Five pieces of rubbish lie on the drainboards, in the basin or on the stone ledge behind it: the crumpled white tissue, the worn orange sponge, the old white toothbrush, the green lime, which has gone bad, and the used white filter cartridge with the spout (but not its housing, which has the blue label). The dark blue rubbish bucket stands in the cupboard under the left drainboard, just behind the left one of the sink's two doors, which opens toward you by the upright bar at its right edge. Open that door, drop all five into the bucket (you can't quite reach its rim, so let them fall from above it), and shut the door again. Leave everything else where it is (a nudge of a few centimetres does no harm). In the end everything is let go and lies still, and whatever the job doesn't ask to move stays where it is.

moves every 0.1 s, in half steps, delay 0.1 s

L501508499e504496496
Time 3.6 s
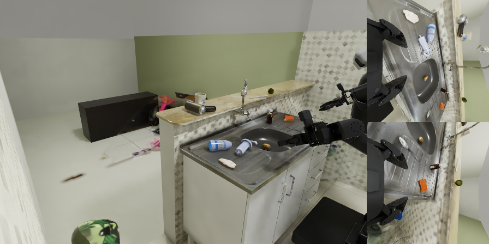C521 R769631662433557547557500582092e834624563 L635633517474557578594499533093e734615455

L508528494494500500500e516482480
L520556488491498497500e529464461
L532580481489498495500e540446447
L543594469487496493500e544430439
L554594460487492490500e545418438
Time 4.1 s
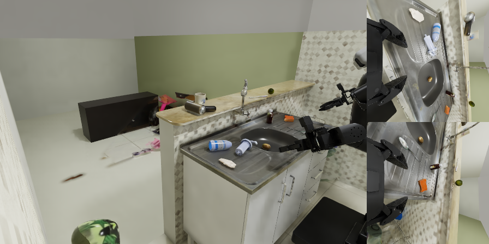C521 R769631662433557547557500582092e834624563 L638644514472561574594501535093e739607448

L560590452488488489500e542414444
L557576449490488490500e536420454
L548560452491488492500e526434467
L533538468494492494500e515456478
L518516487e505480491
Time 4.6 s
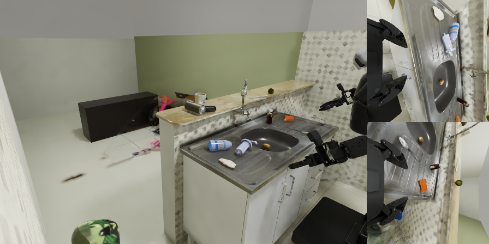C521 R769631662433557547557500582092e834624563 L649662503468568566589499545093e748590436

L507504498
hold
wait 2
L497514503501498501500e497504500
L493554507504488501500e492516506
L497604511504480501500e488528510
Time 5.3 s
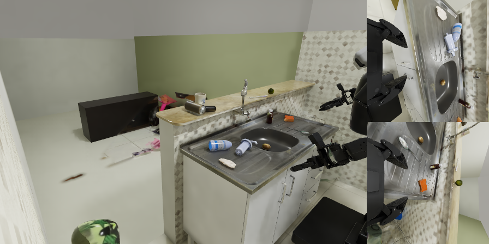C521 R769631662433557547557500582092e834624563 L650665502466568565588499548093e748589436

L513636518504476498500e485536516
L532646519501476499500e483536517
L544628517500482497500e488530516
L541586512498490496500e492520512
L519536507e496508504
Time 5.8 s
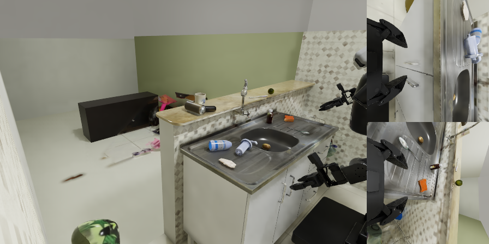C521 R769631662433557547557500582092e834624563 L654695504453567557577499564093e745595439

L503506506
L497498503
hold
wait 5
L495508509501500501460
L489516514501500501460
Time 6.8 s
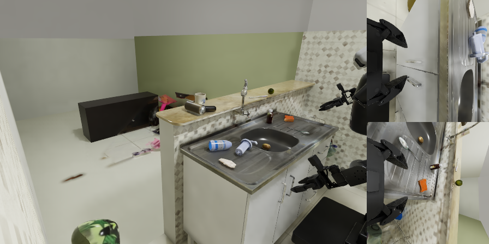C521 R769631662433557547557500582092e834624563 L655697505453567557577499564091e744597439

L488522519500500500460e460508493
L488522519500500500471e453504488
L492524520499502499486
L493524519499502499493
L495514511
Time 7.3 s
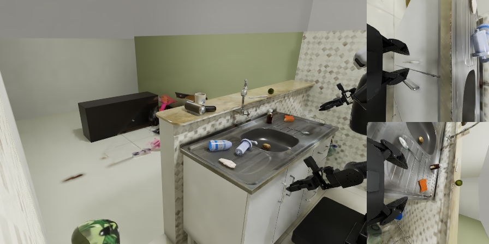C521 R769631662433557547557500582092e834624563 L651702510452567557577500564044e737600439

L493514510e474506498
L490520513e470508499
L491522519
L493516513
L496510507
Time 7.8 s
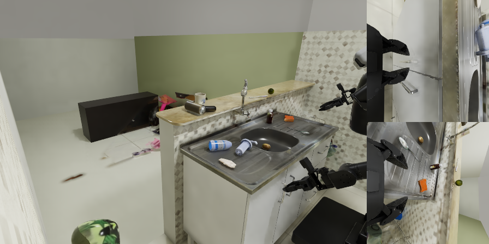C521 R769631662433557547557500582092e834624563 L649706513452567557577500564043e732602440

L496510504
L500508503500500500460
L501504501500500500460
L501504499501498499467e491496495
L501502499501498499486e491496495
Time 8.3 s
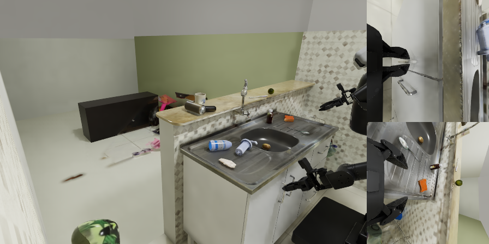C521 R769631662433557547557500582092e834624563 L648707514452567557577500564012e731604442

L501504499499500499492
L501502499499500499492
L501502499500500500492
L508502488499502499492
L516504480497506497492
